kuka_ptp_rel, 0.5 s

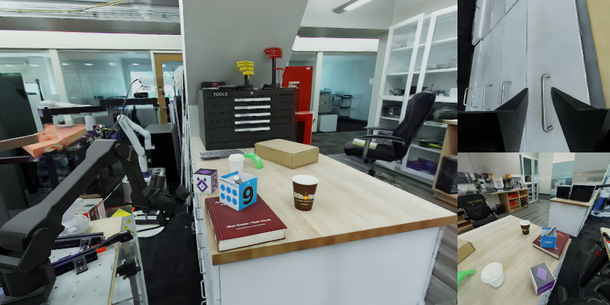R joints 56 156 82 38 23 -52, 376 432 -91, 74 40 -54, 62 -10 78, 30. Camera 246 -472 414, 35 90 -27, 93 -37 -3

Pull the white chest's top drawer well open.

PTP_REL {A1 -3.33, A2 13.48, A3 9.27, A4 17.96, A5 0.05, A6 -13.56}
GRIP(30.3)
